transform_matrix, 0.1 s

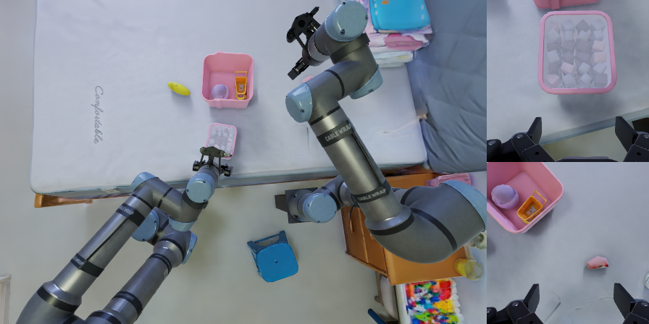R 504 -275 393, 28 -3 -96, 62 -76 20, 88. L 215 60 171, 34 -9 -93, -25 -97 0, 88. Camera 90 -6 1091, 13 -5 -99, -9 -100 4
right matrix: 0.735 0.619 0.276 0.504 0.650 -0.760 -0.027 -0.275 0.193 0.199 -0.961 0.393; gripper: 0.088
left matrix: 0.905 -0.250 0.345 0.215 -0.234 -0.968 -0.088 0.060 0.356 -0.001 -0.935 0.171; gripper: 0.088

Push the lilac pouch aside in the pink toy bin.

right matrix: 0.480 0.861 0.170 0.562 0.877 -0.478 -0.055 -0.185 0.034 0.175 -0.984 0.340
left matrix: 0.905 -0.249 0.344 0.215 -0.233 -0.969 -0.088 0.060 0.355 -0.001 -0.935 0.171
